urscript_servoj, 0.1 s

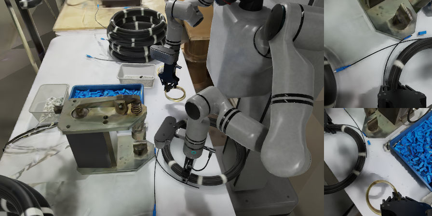R joints 22 109 -121 -123 -146 -108 189, 210 -125 74, 10 13 -99, 78 -63 0, 8. L joints -11 -84 131 118 138 83 -206, 181 254 21, 3 -1 -100, -49 -87 -1, 29. Camera 301 665 734, -6 -71 -70, -100 8 0
servoj([0.3829, 1.9034, -2.1162, -2.1424, -2.5396, -1.8806, 3.2905]) # right
rq_move(225) # right
servoj([-0.1909, -1.4595, 2.2828, 2.0523, 2.4127, 1.4553, -3.5890]) # left
rq_move(139) # left

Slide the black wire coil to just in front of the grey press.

servoj([0.4924, 1.9867, -2.1574, -2.0747, -2.5589, -1.8935, 3.2973]) # right
rq_move(255) # right
servoj([-0.1898, -1.4608, 2.2815, 2.0529, 2.4133, 1.4571, -3.5889]) # left
rq_move(50) # left
